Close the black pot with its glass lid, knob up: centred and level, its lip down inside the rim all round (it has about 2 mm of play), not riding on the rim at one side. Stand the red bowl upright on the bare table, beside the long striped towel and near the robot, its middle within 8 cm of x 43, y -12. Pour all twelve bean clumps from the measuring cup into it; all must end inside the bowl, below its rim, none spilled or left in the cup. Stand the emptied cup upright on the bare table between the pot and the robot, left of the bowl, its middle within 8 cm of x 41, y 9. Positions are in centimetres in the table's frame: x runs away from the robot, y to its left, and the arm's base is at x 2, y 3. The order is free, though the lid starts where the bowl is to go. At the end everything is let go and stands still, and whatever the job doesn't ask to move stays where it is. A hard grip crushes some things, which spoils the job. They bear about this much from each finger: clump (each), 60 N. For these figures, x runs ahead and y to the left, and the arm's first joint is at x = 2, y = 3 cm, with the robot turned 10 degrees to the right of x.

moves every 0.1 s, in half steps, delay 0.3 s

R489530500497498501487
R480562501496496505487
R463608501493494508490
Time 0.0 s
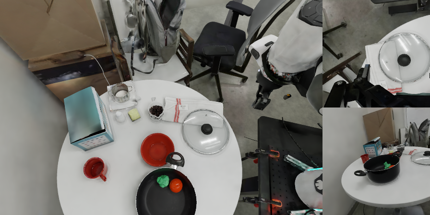C562 R579624330518597514470519407088e666528259

R455640500489492511500
R449660500488490510500
R446666501487488512500
R444666502487488512500
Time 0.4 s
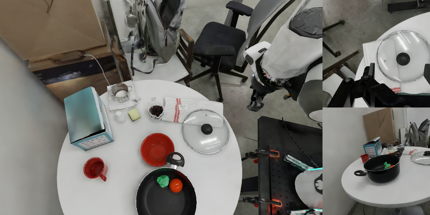C562 R576632330516598513471517406075e662528261

R442662502487488512500
R443658504489490511500
R445656505489490511500
R448652508492490510500
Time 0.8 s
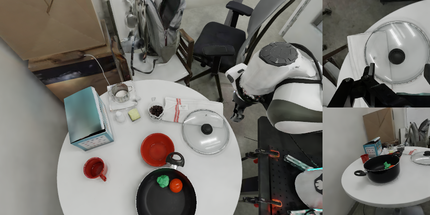C562 R570656330510599508475510404075e648529268

R449650511492490510500
R448636513495490509500
R450624513495492509500
R463584514496494505500
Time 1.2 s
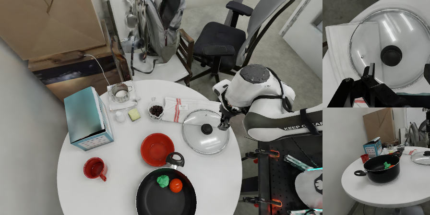C562 R564679329504600503479504402075e630534277

R475548516
R481516516
R484498513
R488492510
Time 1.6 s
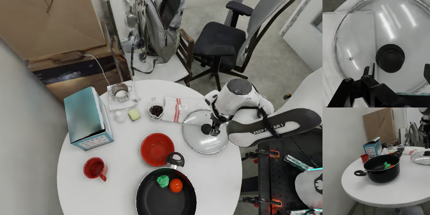C562 R559696329502600500482500402075e616542284

R491494507
R494496504
R497498503
hold
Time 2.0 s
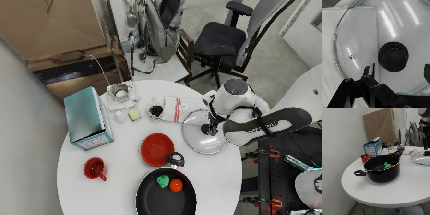C562 R557697330501600500483500401075e614543285

hold
hold
hold
R500520500500500500495
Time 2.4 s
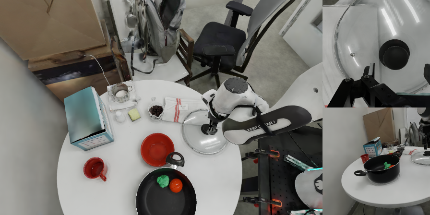C562 R557697331500600500483500401075e614543286

R502538501500500500495
R502558501
R504572501
R501560503
R499540504
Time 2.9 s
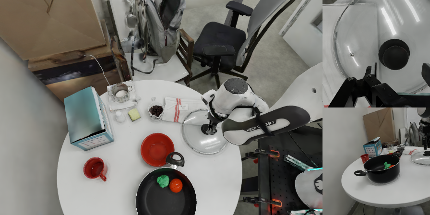C562 R557699330500600500483500401070e613544287

R494522504
R494508504
R495504502
R497504501
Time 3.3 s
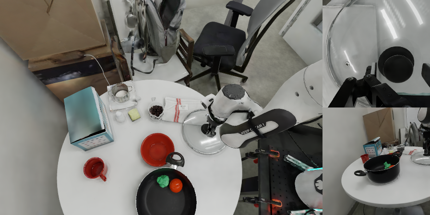C562 R558706330500600500483500401070e609548289

R499506502
R500506500
R500504500
hold
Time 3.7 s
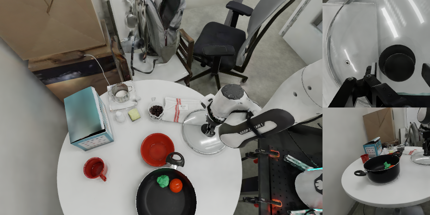C562 R557706331500600500483500401070e609549290

hold
hold
hold
R500500500500500500460
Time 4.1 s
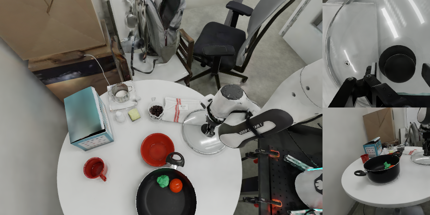C562 R557707331500600500483500401070e608549290

R500498500500500500460
R500498500500500500460
R500498500500500500460
R500498500500500500460
R500498500500500500460
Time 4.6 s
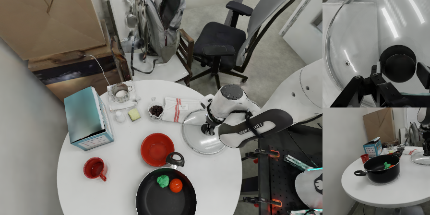C562 R557707331500600500483500401056e608549290

R495468490500500500460
R488440481
R480396467
R474356456
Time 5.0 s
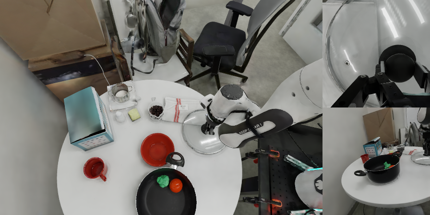C562 R557707331500600500483500401046e608549290

R471328446
R477316442
R477328425
R475346412503500497490
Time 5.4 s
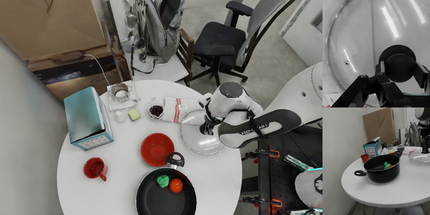C562 R554701328500600499484499401046e610546287

R465382395503498493490
R452414382503494493490
R441446373504494491490
R431466376504492489490
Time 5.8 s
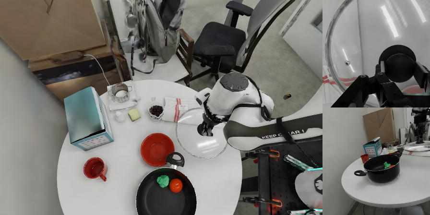C562 R545677318500600498485498401046e623536276

R425476380504492489490
R419482384504492489490
R415488389506494489490
R413490391506494489490
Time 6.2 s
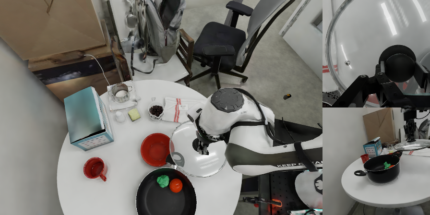C562 R536670297503600497491498400046e625534270

R410492392507494488490
R408490391507492488490
R406490390507492488490
R405490390506492489490
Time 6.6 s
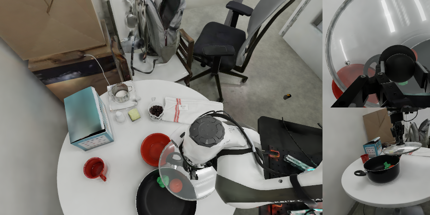C562 R524669278506600497496497400046e618537267

R412490403508494490490
R419490414508496490490
R444490451509498493490
R462490482508502495490
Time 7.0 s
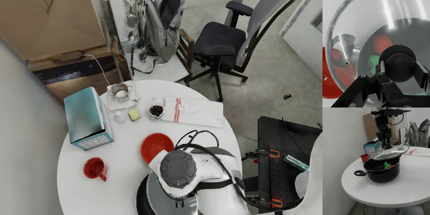C562 R512669259511599496503496400046e608542263

R481488506510504495490
R492484516510504497490
R496482518510504497490
R498480516510504497490
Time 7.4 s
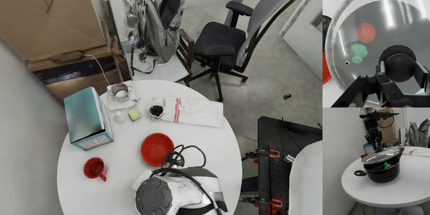C562 R504670248513599496506495400046e601547261

R500484513507504498490
R499488508
R501494503
R504496500
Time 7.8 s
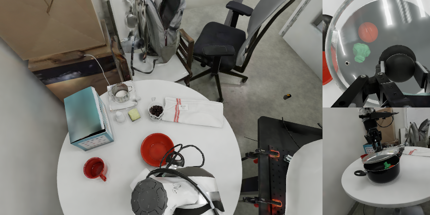C562 R504669250514599498504498400046e601548261

R505498498
R505498498
R504498500
R504498500
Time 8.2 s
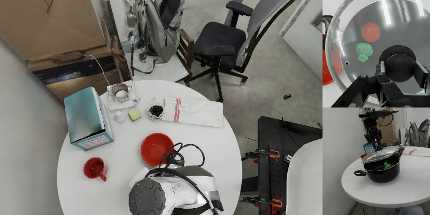C562 R503668251514599500503499400046e601548261

R504498501
R504498501
R504498500
R504500500
R504500500
R504500500
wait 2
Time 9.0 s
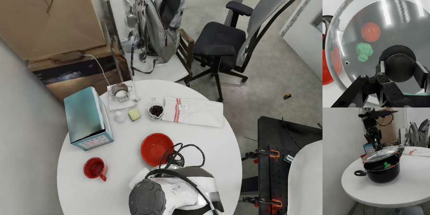C562 R503668250514599500503500400046e601548260

hold
hold
hold
R496520499
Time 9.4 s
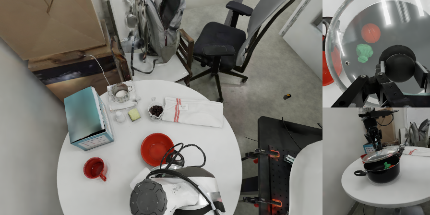C562 R504668250515599500503500400046e601548260

R493538497
R491554496
R485566494
R474564495500498504490
R465554496501498509490
R468544499501500515490
R477538500501500520490
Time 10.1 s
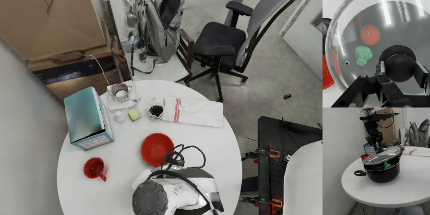C562 R505673250515599500503499400046e600549260

R489534502500500522490
R499532502502500522490
R504522501502500518490
R502514501502500511490
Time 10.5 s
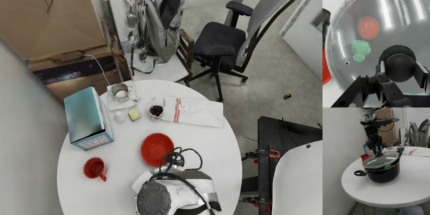C562 R502678249509600499504499400046e598550260

R500508500502502507490
R496502500
R493500502
R495500502
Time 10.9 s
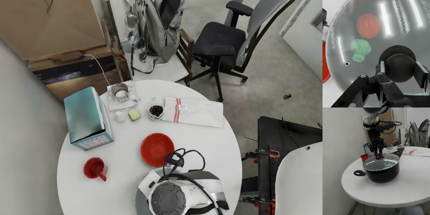C562 R503682249502600499505499400046e599549260

R496500500
hold
hold
hold
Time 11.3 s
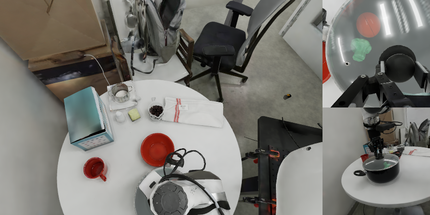C562 R502682250501600500504500400046e599549260

hold
hold
R497502501500500500521
R498502499500500500521
R499468502500500500521
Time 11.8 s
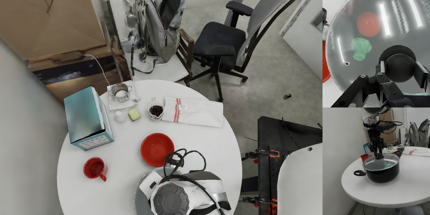C562 R502681250500600500504500400046e599549260

R502436501499500497513
R506426541494506498500
R511426579488512498500
R516464623478520496500
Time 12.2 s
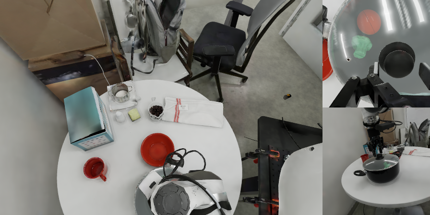C562 R501679250498600500503500400065e600548261

R520504653472524496500
R521536666469526497500
R518554663468526499500
R511560654468524501500
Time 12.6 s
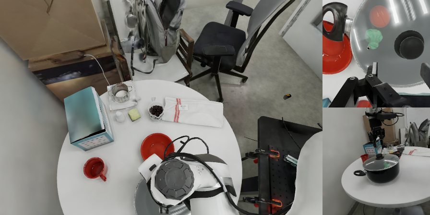C562 R499668261495600497495497400067e605544264

R500564647467524503500
R489574639466522504500
R481582632468522505500
R478598616468520505500
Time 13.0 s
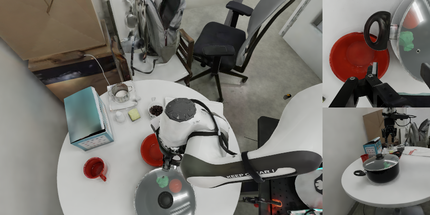C562 R504672289494599486480485403067e606546275

R477610602470518506500
R474612580471514504500
R473610567473510505500
R470582536479504505500
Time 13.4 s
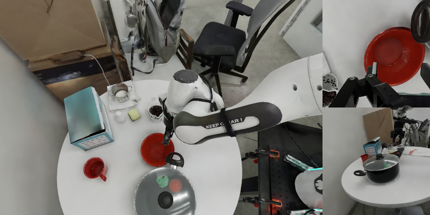C562 R505682312489597477467475409067e603552286

R471552510481500506500
R473526492485498505500
R477512483485496505500
R483506483488496504500
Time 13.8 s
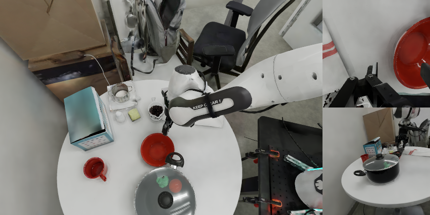C562 R505695324487595472461469413067e598562295

R487510484488496504500
R491512490490498503500
R495514496493498502500
R497510501
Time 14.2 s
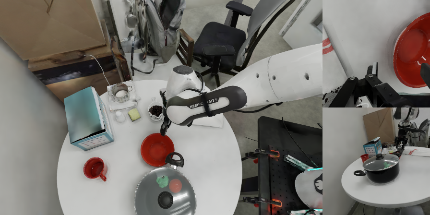C562 R503696323485594469462466414067e597565297

R497504501
hold
R499496497
R501496496
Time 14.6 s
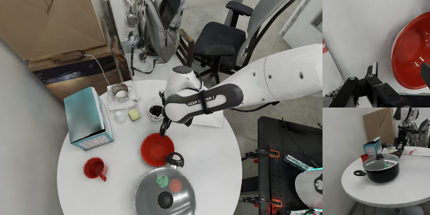C562 R502697322485593466463463415067e597567298

R503496499
R504498500
R504498500
R504498500
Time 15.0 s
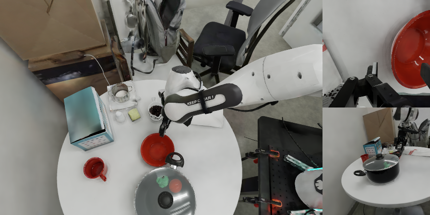C562 R501697322485593465463462415067e596567299

R504498500
R504498500
R501520492501502498467
R497542486501502498467
R493564478501502498471
R488580476500502500481
R485568484502502501492
R483548494
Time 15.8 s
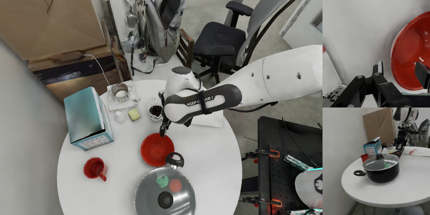C562 R502699321485592465463462415047e596568299

R482524502
R480510508
R482506508
R485508505
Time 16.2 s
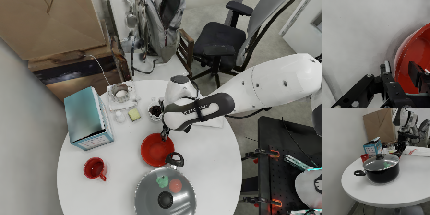C562 R503707317487593464463462415033e593572299

R491510501
R496510499
R498506499
hold
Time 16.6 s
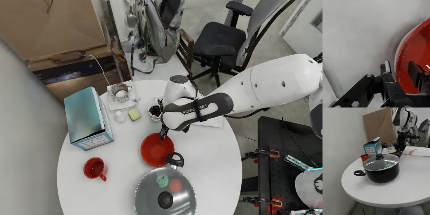C562 R501707319485593465463462415033e593573299

hold
hold
hold
hold
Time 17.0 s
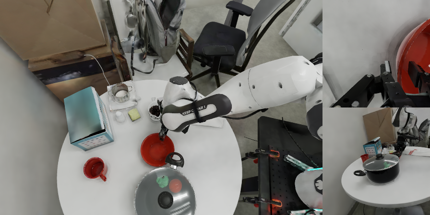C562 R500709319485593466463462415033e592574299

R503498499
R503498499
R503498499
R503498499
R503498499
R503498499500500500467
R503498499500500500467
R503496499500500500470
R503496499500500500481
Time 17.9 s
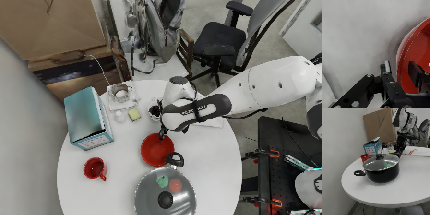C562 R500709319485593466463462415033e592574299

R503496499500500500491
R503496499500500500491
R510484525500498500491
R519472552
